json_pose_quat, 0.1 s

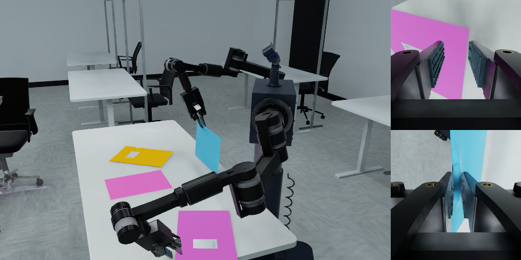R 404 -149 256, -31 -21 -93, 76 53 -37, 8. L 354 611 40, -29 -54 -79, 88 19 -44, 29. Base. Head 0 36. Camera 74 1564 860, 20 -92 -34, -98 -21 0
{"right": {"position": [0.404, -0.149, 0.256], "rotation": [0.088, -0.453, -0.871, 0.169], "gripper": 0.008}, "left": {"position": [0.354, 0.611, 0.040], "rotation": [0.042, 0.552, 0.770, -0.318], "gripper": 0.029}, "base": [0.000, 0.000, 0.000], "head": [0.000, 0.620]}

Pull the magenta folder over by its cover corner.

{"right": {"rotation": [0.089, -0.452, -0.871, 0.170], "gripper": 0.005}, "left": {"position": [0.354, 0.611, 0.038], "rotation": [0.042, 0.552, 0.770, -0.317]}}
